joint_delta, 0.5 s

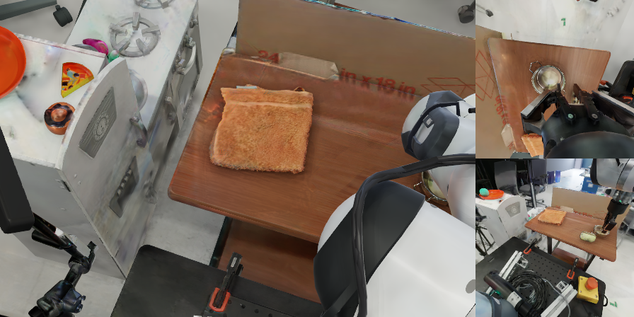R joints -24 27 6 -115 -4 142 -115, 573 -184 71, -1 0 -100, -99 -16 1, 38. Camera 61 30 1044, 41 15 -90, 35 -94 0

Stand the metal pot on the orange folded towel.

R505502497502508499498501
